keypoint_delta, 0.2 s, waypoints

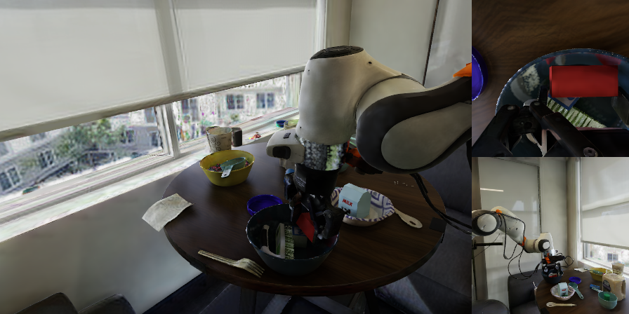R 113 365 469, -8 99 14, 42 16 -89, 69. Camera 412, -3 38 92, 100 8 0

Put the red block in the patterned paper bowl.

R500502501503501495499500504
